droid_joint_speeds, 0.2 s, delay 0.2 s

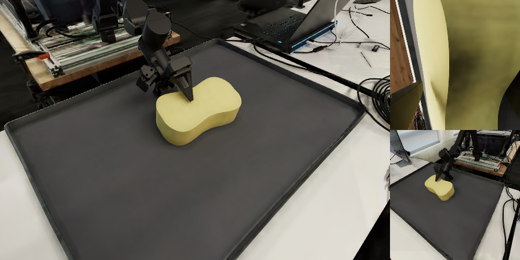R joints -6 118 71 9 -5 90, 541 -44 61, 79 0 -62, -61 7 -79, 85. Camera 932 -350 459, -52 47 -71, 65 76 1

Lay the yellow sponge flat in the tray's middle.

[0.01, -0.28, -0.40, 0.14, 0.00, 0.01, 0.00]
